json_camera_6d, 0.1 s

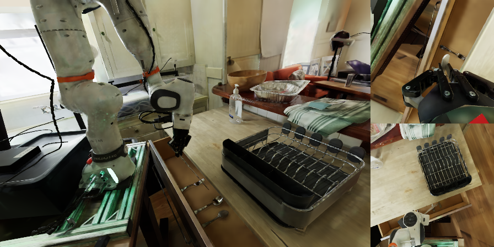R -31 145 723, -10 91 40, 70 -23 67, 18. Camera 497, -11 -89 -44
{"arm": {"position": [-0.031, 0.145, 0.723], "rotation": [-0.705, -0.348, 0.618, 0.703, -0.226, 0.674], "gripper": 0.018}}

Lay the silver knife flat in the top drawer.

{"arm": {"position": [-0.015, 0.203, 0.727], "rotation": [-0.794, -0.252, 0.554, 0.607, -0.265, 0.749], "gripper": 0.000}}
